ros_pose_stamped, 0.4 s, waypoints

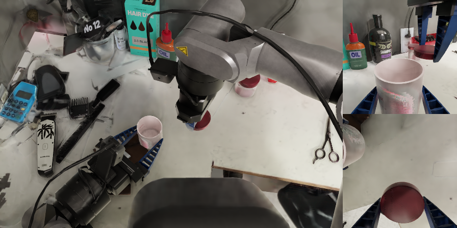R 412 -67 111, 0 0 -100, 86 -50 0, 55. L 381 40 86, 74 -67 0, -67 -74 0, 53. Camera -1 10 857, 49 -2 -87, -2 -100 1
right_pose: {position: {x: 0.4116, y: -0.0675, z: 0.1113}, orientation: {x: -0.867, y: -0.498, z: -0.001, w: 0.001}}
right_gripper: {position: 0.0553}
left_pose: {position: {x: 0.3815, y: 0.0403, z: 0.0862}, orientation: {x: 0.660, y: -0.255, z: 0.659, w: 0.255}}
left_gripper: {position: 0.0527}

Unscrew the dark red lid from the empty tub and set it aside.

right_pose: {position: {x: 0.4179, y: -0.0952, z: 0.0594}, orientation: {x: -0.909, y: -0.416, z: -0.001, w: 0.000}}
right_gripper: {position: 0.0144}
left_pose: {position: {x: 0.3814, y: 0.0402, z: 0.0863}, orientation: {x: 0.659, y: -0.255, z: 0.659, w: 0.255}}
left_gripper: {position: 0.0114}
